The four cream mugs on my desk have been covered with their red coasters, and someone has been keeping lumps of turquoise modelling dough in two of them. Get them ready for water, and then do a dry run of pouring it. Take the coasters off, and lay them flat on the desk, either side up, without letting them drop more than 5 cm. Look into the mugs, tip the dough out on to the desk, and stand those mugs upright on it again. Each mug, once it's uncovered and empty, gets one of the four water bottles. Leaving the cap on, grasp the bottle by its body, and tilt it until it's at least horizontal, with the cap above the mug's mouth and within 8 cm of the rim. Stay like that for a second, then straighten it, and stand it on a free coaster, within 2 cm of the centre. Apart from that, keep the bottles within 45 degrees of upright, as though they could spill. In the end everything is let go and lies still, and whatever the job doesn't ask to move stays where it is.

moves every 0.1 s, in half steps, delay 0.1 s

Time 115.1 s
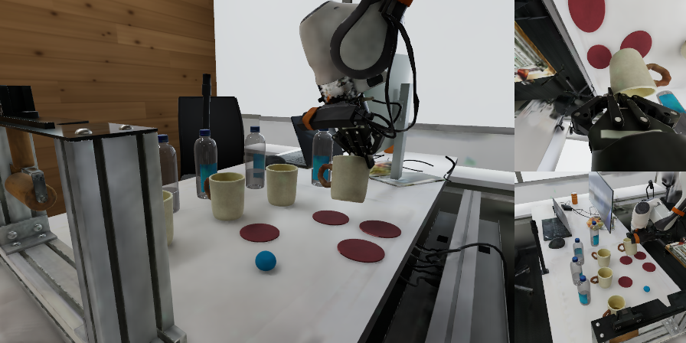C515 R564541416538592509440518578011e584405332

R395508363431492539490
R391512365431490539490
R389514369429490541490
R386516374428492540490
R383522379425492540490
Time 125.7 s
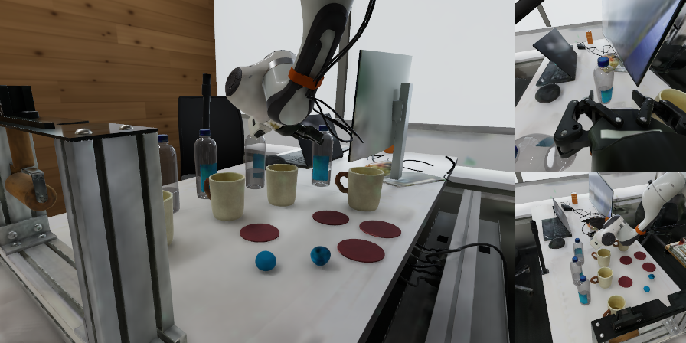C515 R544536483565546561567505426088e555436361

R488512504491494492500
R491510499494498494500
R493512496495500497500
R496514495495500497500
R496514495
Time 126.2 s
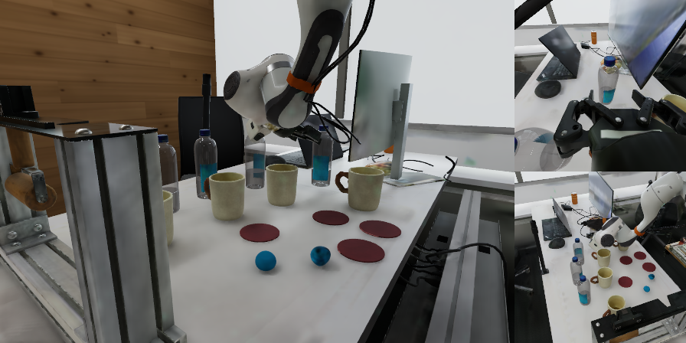C515 R543536485564545562569501428088e554438362

R496512495
R499506494
R500502496
hold
hold
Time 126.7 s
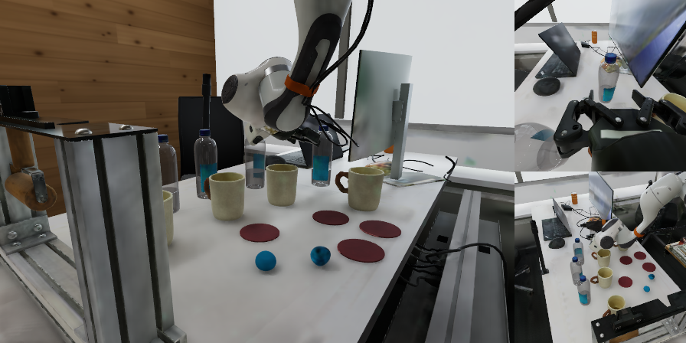C515 R542538484565545562569500428088e554439362

hold
hold
hold
hold
hold
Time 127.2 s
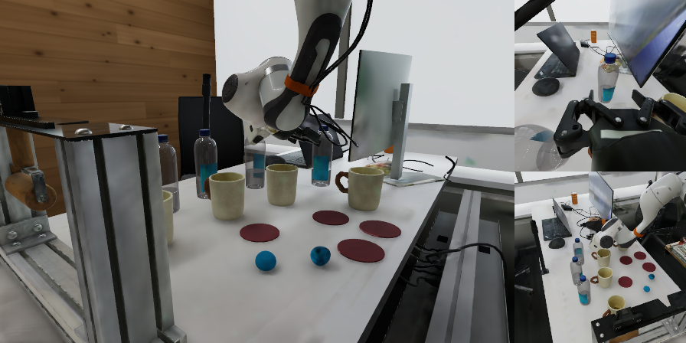C515 R543538484565545561569500427088e554439363

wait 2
R512506510
R524514522
R544530542
R559544561
R565556577
R568562588
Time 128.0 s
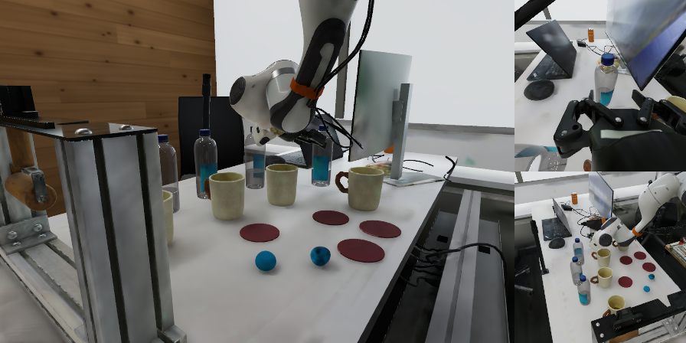C515 R551541488566546559567499425088e556441366

R555556582503494499500
R541546573504492498500
R518530554504490498500
R500516538504490498500
R491506525504490498500
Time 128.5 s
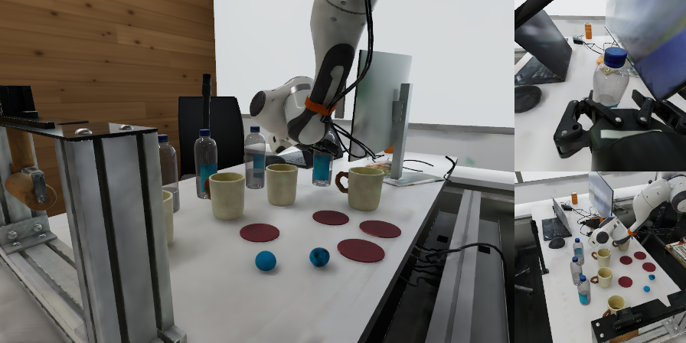C515 R561549497567547558566499425088e558448372

R490502520504492498500
R491502518504492498500
R492502516504492498500
R493504515504492498500
R498502511
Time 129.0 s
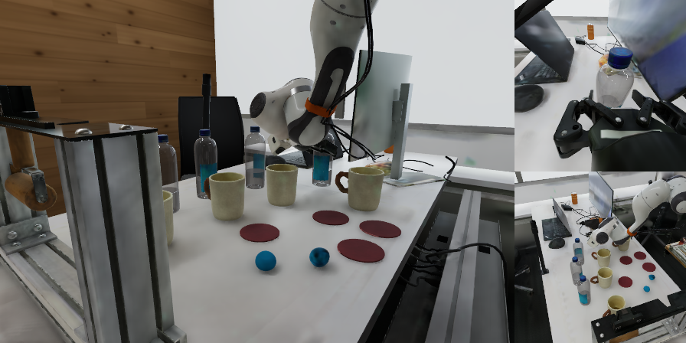C515 R559549499565546560568499427088e558449372

R498502506
hold
hold
R497498498
hold
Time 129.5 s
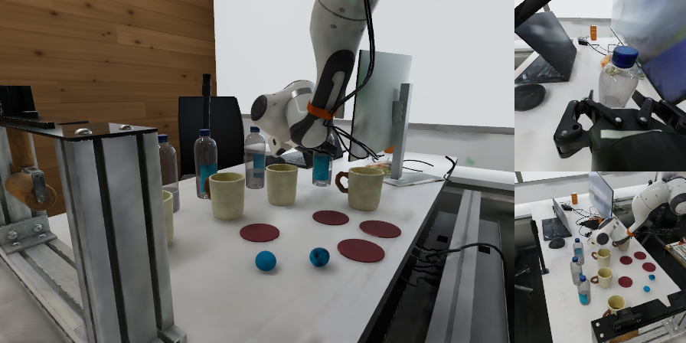C515 R559550500565545561569499428088e558450373

hold
R504498498
R504500498
R504500498
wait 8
R502500497500500500460
R501500498500500500460
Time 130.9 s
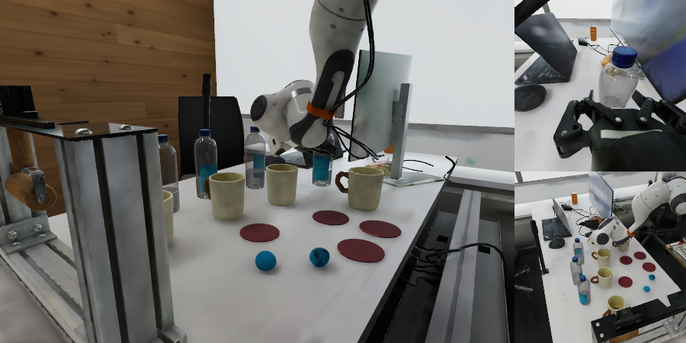C515 R559550500565545561569500428085e558450373

R501498498499502502460
R501498498499502502469
R501498498499502502477
R501498498499502502478
R501498498499502502478
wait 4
R496482495
R495466492
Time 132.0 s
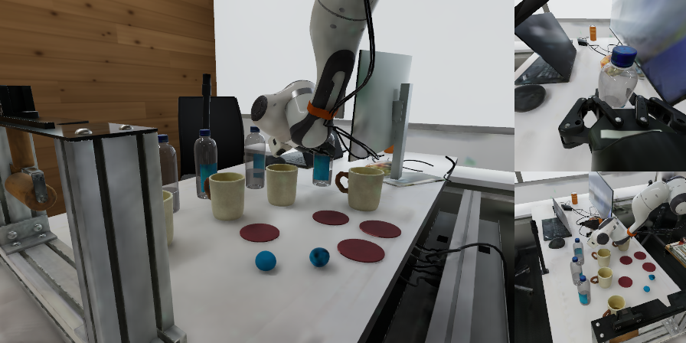C515 R560550500565545561569500427066e558449372

R484430473495504497490
R475396453490506494490
R461374426485510490490
R452362408482510487490
R451376382479512489490
